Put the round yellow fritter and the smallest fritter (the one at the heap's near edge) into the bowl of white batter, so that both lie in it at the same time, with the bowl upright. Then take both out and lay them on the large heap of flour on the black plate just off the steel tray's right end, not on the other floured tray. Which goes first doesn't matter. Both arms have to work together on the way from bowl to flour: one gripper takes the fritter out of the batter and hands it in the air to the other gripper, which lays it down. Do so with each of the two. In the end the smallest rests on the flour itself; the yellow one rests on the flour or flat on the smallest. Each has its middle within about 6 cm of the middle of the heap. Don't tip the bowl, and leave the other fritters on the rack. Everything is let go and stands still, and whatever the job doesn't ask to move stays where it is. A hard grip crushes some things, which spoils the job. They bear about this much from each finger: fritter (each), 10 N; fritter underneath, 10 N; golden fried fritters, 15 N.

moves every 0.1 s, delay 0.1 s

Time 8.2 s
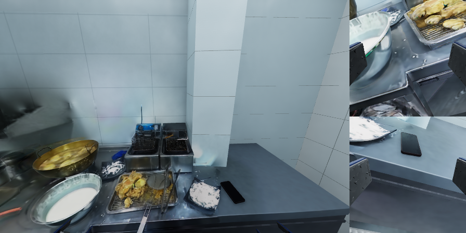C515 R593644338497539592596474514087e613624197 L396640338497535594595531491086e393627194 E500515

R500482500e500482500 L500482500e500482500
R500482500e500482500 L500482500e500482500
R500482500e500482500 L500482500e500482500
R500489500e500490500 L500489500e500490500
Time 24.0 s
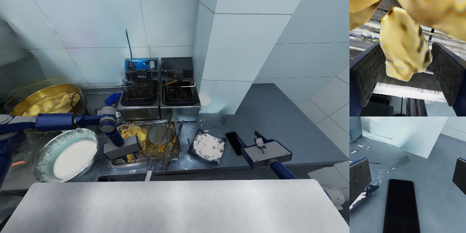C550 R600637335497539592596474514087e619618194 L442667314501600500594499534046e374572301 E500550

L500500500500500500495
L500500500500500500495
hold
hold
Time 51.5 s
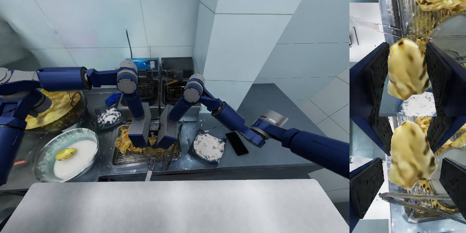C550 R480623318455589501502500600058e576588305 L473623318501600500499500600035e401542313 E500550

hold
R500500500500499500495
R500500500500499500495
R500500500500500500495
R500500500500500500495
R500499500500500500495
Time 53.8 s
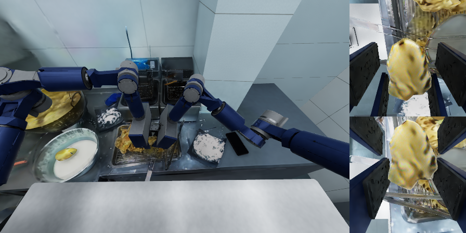C550 R480623318455589501502500600044e576588305 L473624318500600500499500600058e401542312 E500550

hold
R506500500 L494499500
R511500500 L488499500
R524500501 L474498500
R535501502 L462497500
R547503507 L450497500500500500518
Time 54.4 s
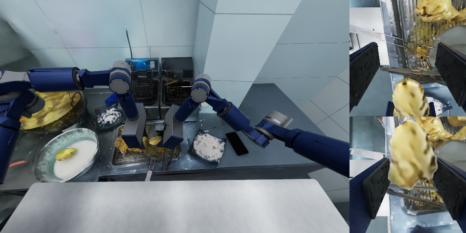C550 R487623318455589501501500600044e583589306 L465623317500600500500500600058e394543311 E500550

R554504511 L442498500500500500518
R557506515 L440500500500499500505
R557506516 L440502499
R556506515e544509488 L440503498
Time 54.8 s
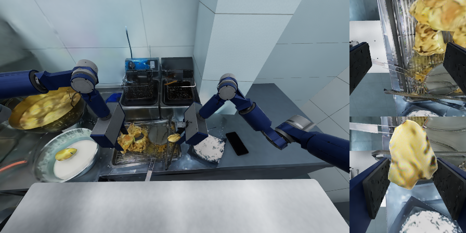C550 R510624323455589501501500600044e602593305 L441622317500600501501499600075e372545302 E500550

R556507515e542508485 L439503498
R554512515498502500500 L440502497
R553516516497504501500 L440502498
R551523516496506502500 L440503498
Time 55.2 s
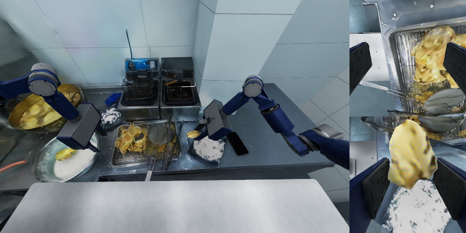C550 R533628330454589500502501600044e620596299 L415623316500600501501499600075e351550285 E500550

R548528516495507502500 L439503497
R544534516494509502500 L439503497
R540538515493511502500 L439503497
R530534511494509502500 L441506497
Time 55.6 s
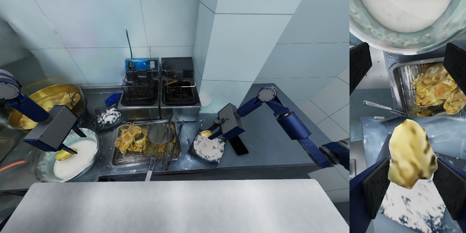C550 R552641337451587498514509599044e634599289 L389625315500600501501499600075e339555265 E500550

R522529509495508502500 L442509497
R514519506496506502500e500509491 L444518497
R509511504498503501500e498506495 L447526497
R504505501 L457529498
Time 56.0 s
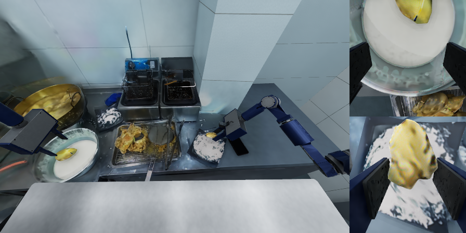C550 R561652341449586498524517596044e637602284 L364631314500600501501499600075e335559250 E500550

L468529499
L480521499
L488513499
L495506499
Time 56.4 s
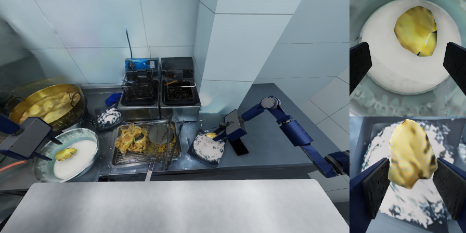C550 R562653341448586498524517596044e637602283 L352641314500600501500499600075e334561245 E500550

hold
hold
hold
R500505500 L500504501499500500495
R499510500 L500509502499500500495
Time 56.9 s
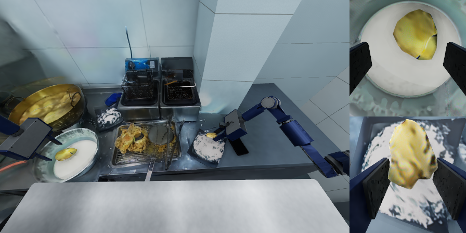C550 R562653341448586498524517596044e637602283 L351642314500600501500499600075e334561244 E500550

R499519500 L501519503500501500495
R499527500 L501527503500502500495
R500523499 L501526501499502500495
R500516499 L501522500499501500495
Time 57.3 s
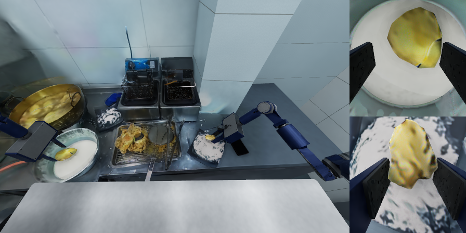C550 R562661341448585498524517596044e636605281 L351651314500600500501500600066e334562246 E500550

R500511500 L500516500500500500495
R500508500 L500511500500500500495
R500507500 L500508500500500500495
R499506500 L501506500500500500495
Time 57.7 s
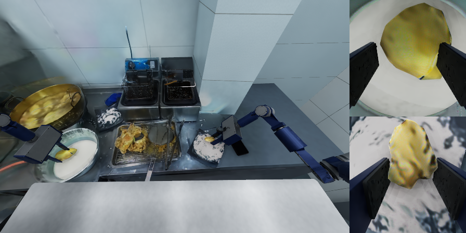C550 R562666341448585498524517596044e635607280 L351658315500600500501500600059e334563248 E500550

R499503500 L500503500
hold
hold
hold
R500500500499501500514 L501500500500500500495
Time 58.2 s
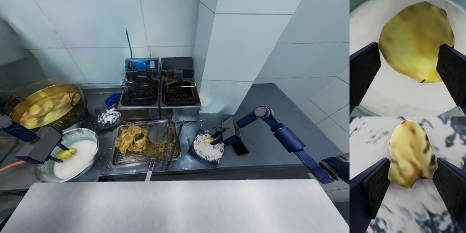C550 R561667341448585498524517596044e634607280 L351659315500600500501500600056e334563248 E500550

R500500500499501500513 L500500500500500500495
L500500500500500500495
L501500500500500500495
L500499500500500500495
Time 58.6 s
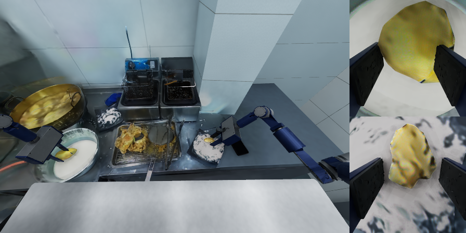C550 R561667341448585498525517595057e634607280 L351659315500600500501500600049e334563248 E500550

L499499500500500500495
L500500500500500500495
L501500499500500500495
L500499500500500500495
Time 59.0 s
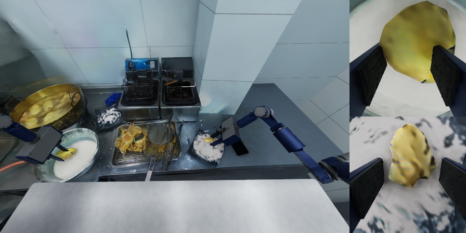C550 R561667341448585498525517595057e634607280 L351659315500600500501500600043e334563248 E500550

L499500500500500500495
L500500500500500500495
hold
hold
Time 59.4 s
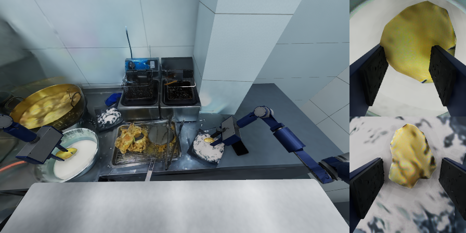C550 R561667341448585498525517595057e634607280 L351659315500600500501500600039e334563248 E500550

L500500500500500500508
hold
hold
hold
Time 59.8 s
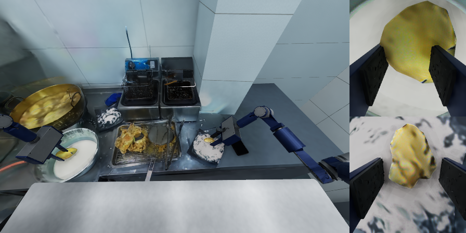C550 R561667341448585498525517595057e634607280 L351659315500600500501500600039e334563248 E500550

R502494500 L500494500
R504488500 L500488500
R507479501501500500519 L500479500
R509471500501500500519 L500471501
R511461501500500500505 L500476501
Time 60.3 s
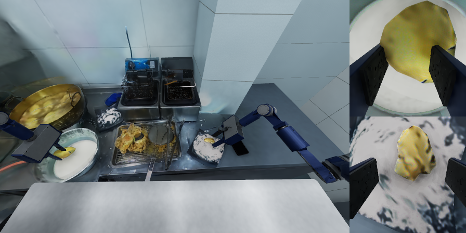C550 R563662340448585497525518595073e637605280 L351653314500600499502501600039e334562247 E500550

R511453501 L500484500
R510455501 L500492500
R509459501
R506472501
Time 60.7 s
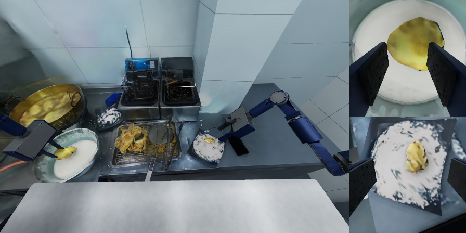C550 R568643340448585497525518595076e641598284 L351647314499600500502500600039e334562246 E500550

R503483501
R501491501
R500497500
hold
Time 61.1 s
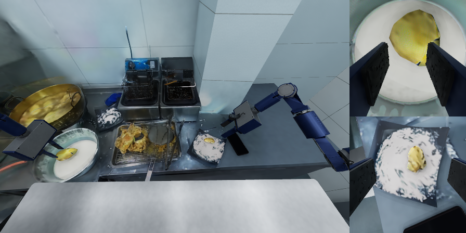C550 R569637341448585497525518595076e642595285 L351647314499600500502500600038e334562246 E500550

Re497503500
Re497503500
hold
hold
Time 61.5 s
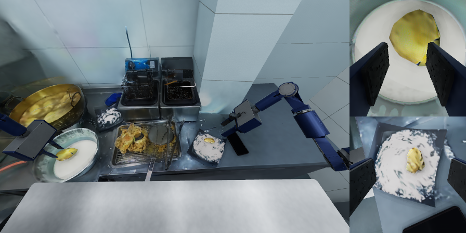C550 R569635341448585498525517595076e642596286 L351647314500600500502500600038e334562246 E500550

hold
hold
L500500500500500500518
L500500500500500500518
L500500500500500500505
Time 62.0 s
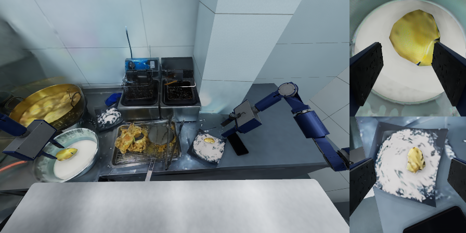C550 R569636341448585498525518595076e641596286 L351647314500600500502500600053e334562246 E500550

hold
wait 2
L500506500
L501512500
L501519500500500499500
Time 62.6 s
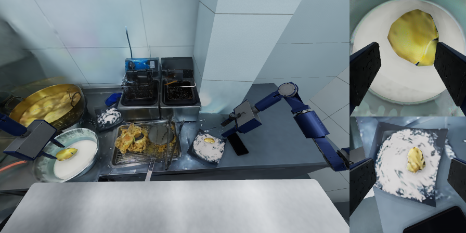C550 R569636341448585498525518595076e641596286 L351648315500600500502500600055e334562247 E500550

L502525501
L502520500
L501514499
L500510500
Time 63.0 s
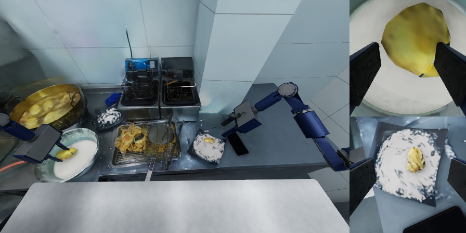C550 R569636341448585498525518595076e641596286 L351656315501600500502500600055e334563248 E500550

L500507500
L500504500
hold
hold
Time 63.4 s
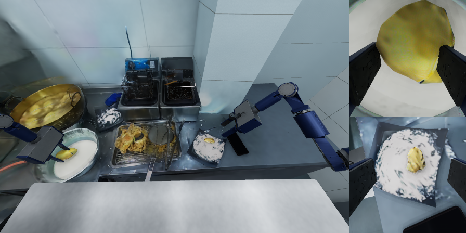C550 R569636341448585498525518595076e641596286 L351660315501600500501500600055e334563248 E500550

hold
L500499500501500500495
L500499500501500500495
L500500500500500500495
L500500500500500500495
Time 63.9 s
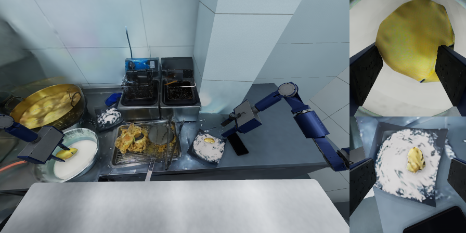C550 R569636341448585498525518595076e641596286 L352660315501600501502499600050e334563248 E500550

L500500500500500500495
L500500499500500500495
L500499500500500500495
L500499500500500500495
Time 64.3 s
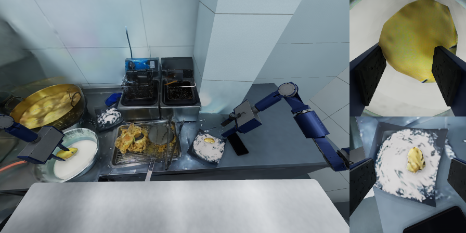C550 R569636341448585498525518595076e641596286 L352660315501600501502499600043e334563248 E500550

L500500500500500500495
L500500500500500500495
hold
hold
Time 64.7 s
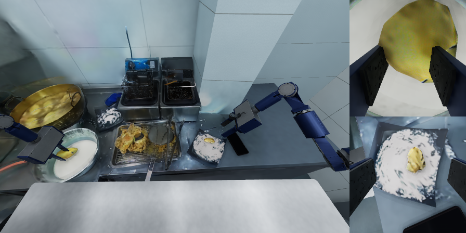C550 R569636341448585498525518595076e641596286 L352660315501600501502499600039e334563248 E500550

hold
L500500500500500500508
hold
hold
hold
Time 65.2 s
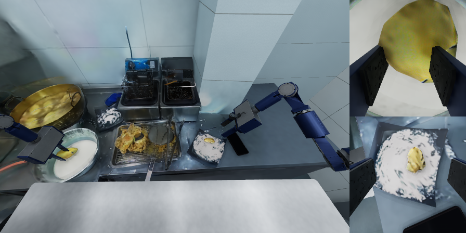C550 R569636341448585498525518595076e641596286 L352660315501600501502499600039e334563248 E500550

L500494500
L500488500
L500479500
L500471500
L500476501
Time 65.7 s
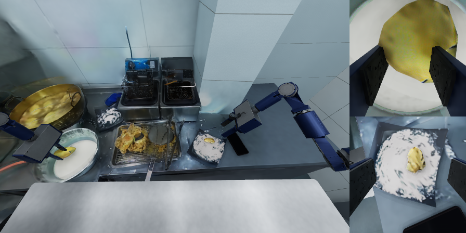C550 R569636341448585498525518595076e641596286 L352654314501600500502500600039e334562247 E500550

L499484501
L500492500
hold
hold
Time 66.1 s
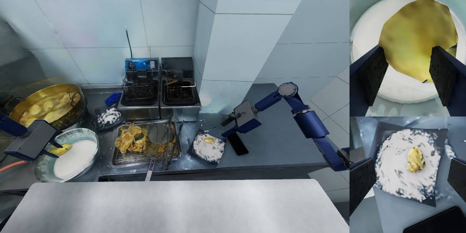C550 R569636341448585498525518595076e641596286 L352648315501600500502500600039e334562246 E500550

hold
R497497499501499502500 L501494500
R493495497503498504500 L502489500
R483489492505497509500 L505476501
R475483489507496513500 L508464500
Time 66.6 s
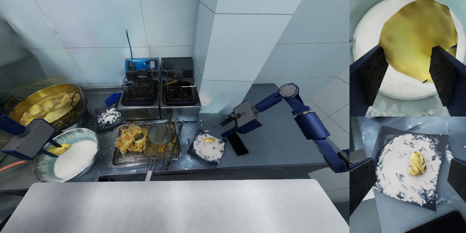C550 R566634340444583499522516596076e642597284 L352644314500600500502500600039e334561247 E500550

R463479485509495516500 L518458501
R453477482510494519500 L527455502
R447479482508494518500 L539466501
R443483482507494517500 L549478502
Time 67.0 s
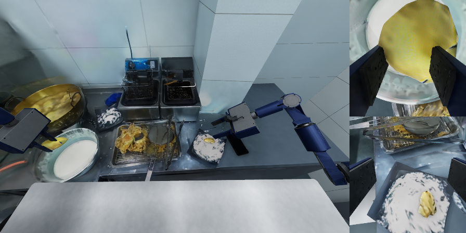C550 R552626335427568504513507599076e642604277 L359629314501600500501500600039e334560249 E500550

R440487484505494515500 L555486502
R439490485503495513500 L558491502
R438493486502496511500 L558493501
R439497487501497509500e454521498 L558494501
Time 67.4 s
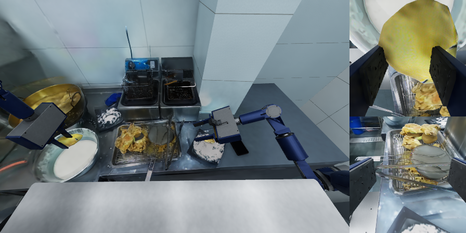C550 R524619327412548502503501600076e628615274 L385621315500600499500501600039e339555264 E500550

R438496487500496509500e451519498 L558494502
R438497487500496509500 L559494502
R446497489500497508500 L559495501
R455498491500497506500 L559496501
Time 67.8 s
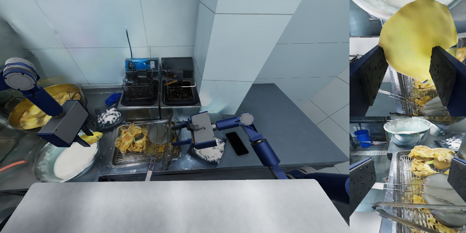C550 R500619322407537498498500600076e611622273 L407619316500600500500500600039e347550280 E500550

R469498494500498504500 L559497501
R481498496500499503500 L559498501
R491499498 L559499501
L559499501
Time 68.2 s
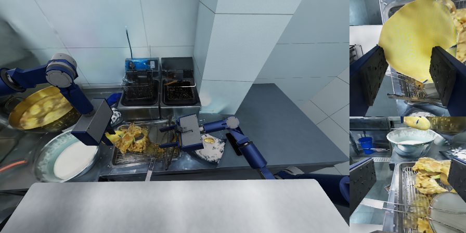C550 R486618319405531495495500600076e600624272 L436618317501600500501500600039e367544299 E500550

L559500500500500500500
L559500500
L550500500
L543500500500500501500
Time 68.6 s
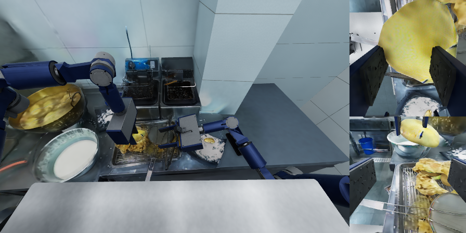C550 R486618319405531495495500600076e600624272 L461617317501600500501500600039e389540309 E500550

L529500499
L518500499
L507500500
hold
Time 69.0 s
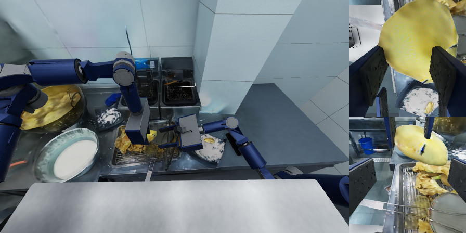C550 R486618319405531495495500600076e600624272 L472617317501600499500501600039e401539312 E500550

hold
hold
R495501499500500500495
R489502499500500500495
R480505498499500500495
